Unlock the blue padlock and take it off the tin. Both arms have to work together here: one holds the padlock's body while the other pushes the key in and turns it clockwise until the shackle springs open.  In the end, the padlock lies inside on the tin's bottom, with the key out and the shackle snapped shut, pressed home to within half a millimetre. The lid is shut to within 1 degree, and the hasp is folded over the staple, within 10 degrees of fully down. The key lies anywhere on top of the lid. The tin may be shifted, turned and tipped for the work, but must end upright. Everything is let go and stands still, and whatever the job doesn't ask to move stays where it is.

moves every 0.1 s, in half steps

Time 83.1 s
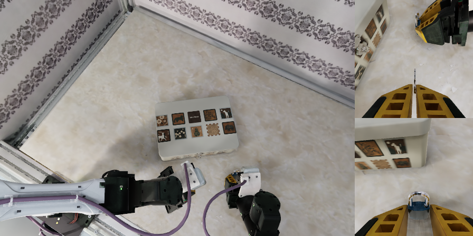C571 R549685270488561579599504512023 L514673260571569512534481408001

R538482500550478498500 L606474523532510464499
R538484496549478497500 L612470525532510464499
R536476494552476497500 L618462526533510459499
R536476492550476496500 L618456526533510459499
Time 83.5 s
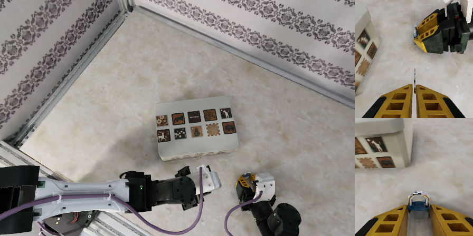C571 R558687270482546587598505517023 L527676261579559514526488404001

R525482487541480495500 L618456526530510460499
R511486483532482494500 L617458528528508463499
R500490481523484493500 L602458529525504468499
R496496481516488493500 L599466531520504472499
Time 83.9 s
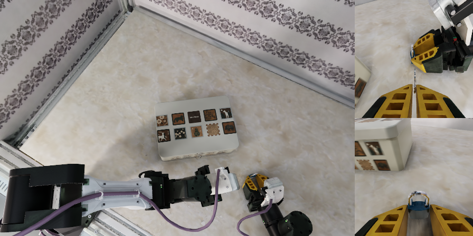C571 R562687270477534591597503523023 L541675263587548515520495402001

R493502481511492493500 L599474531517502477499
R492502483509494494500 L580478526512500484499
R492500483506496494500 L578486525509500489499
R493500481 L575490523507500493499
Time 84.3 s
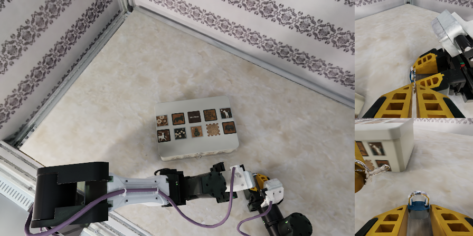C571 R562687270476531592597501525023 L553674266590541516519498402001

R493502481 L566496522506500494499
R493502481 L554510522
R494502480 L544520520
R496500483 L536518518
